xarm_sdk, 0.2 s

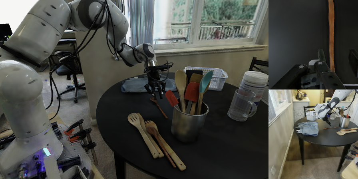R 616 -78 59, -28 -59 -76, -91 40 2, 36. Camera 12 -564 514, 58 67 -46, 75 -66 -2
arm.set_servo_cartesian([615.9, -77.8, 59.2, 178.4, -40.3, -112.8])
arm.set_gripper_position(346)

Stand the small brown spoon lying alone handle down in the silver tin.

arm.set_servo_cartesian([614.0, -77.5, 51.8, 179.7, -42.5, -116.6])
